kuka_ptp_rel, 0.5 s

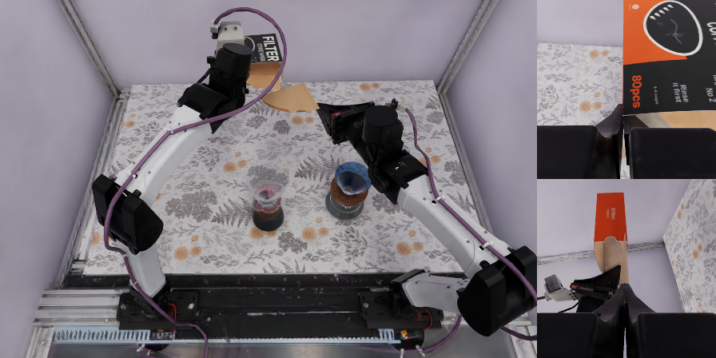R joints 26 70 58 1 6 92, 373 -102 334, 93 33 -18, -17 -5 -98, 0. L joints -33 105 109 -30 -38 -13, 476 118 330, 93 13 -34, 12 -99 -6, 2. Camera -181 9 953, 51 2 -86, 0 -100 -2

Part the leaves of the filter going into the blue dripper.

R: PTP_REL {A1 0.19, A2 -0.08, A3 0.03, A4 -0.18, A5 0.46, A6 -0.05}
L: PTP_REL {A1 -0.02, A2 -0.13, A3 0.15, A4 -0.34, A5 -0.22, A6 -0.01}
L: GRIP(0.0)
